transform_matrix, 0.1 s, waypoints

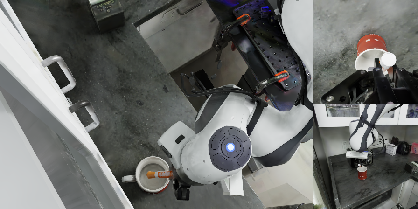R 565 202 164, 17 -9 -98, 50 87 1, 17. Camera 652 271 1056, -14 -26 -95, -88 47 0
matrix: -0.849 0.501 0.171 0.565 0.492 0.866 -0.091 0.202 -0.193 0.007 -0.981 0.164; gripper: 0.017

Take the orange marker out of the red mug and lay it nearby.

matrix: -0.838 0.518 0.175 0.561 0.508 0.856 -0.101 0.199 -0.202 0.004 -0.979 0.177; gripper: 0.000
